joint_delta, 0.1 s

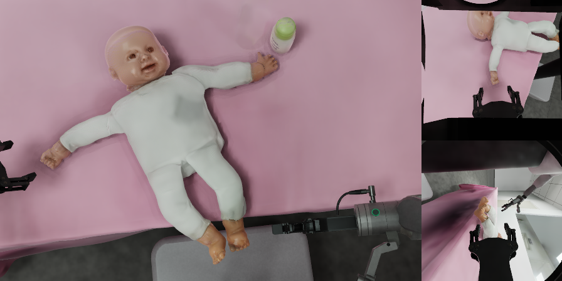R joints 32 66 -95 -97 -71 -19 -44, 194 -81 78, 5 97 -22, -1 22 98, 71. L joints 55 99 -15 -85 -59 -5 -45, 381 387 103, 32 -55 -77, -85 -53 3, 71. Camera 185 51 1018, 20 -3 -98, -13 -99 0

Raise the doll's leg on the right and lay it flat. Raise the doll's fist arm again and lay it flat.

done
